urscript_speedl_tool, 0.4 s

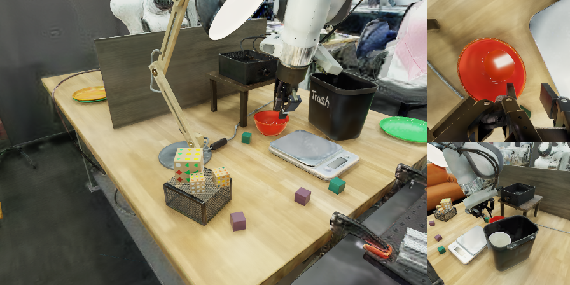R 186 330 764, -6 96 28, 15 29 -95, 34. Camera 433, -1 49 87, 100 2 0

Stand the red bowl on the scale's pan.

speedl(in_tool([0.000, 0.000, 0.000, -0.01, -0.02, 0.00]), a=5)
rq_move(157)
